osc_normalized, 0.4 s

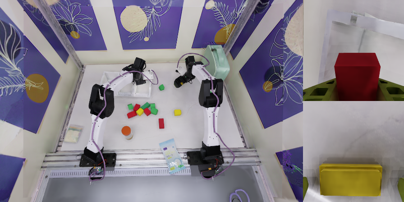R 539 -242 17, 26 17 -95, 55 -83 0, 93. L 532 57 84, 54 -17 -83, -84 -18 -51, 31. Camera -112 -8 853, 51 0 -86, -2 -100 -1

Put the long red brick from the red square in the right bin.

[0.002, -0.002, -0.001, -0.003, 0.006, 0.001, -0.84, -0.005, 0.003, -0.204, 0.002, 0.004, 0.000, 0.52]
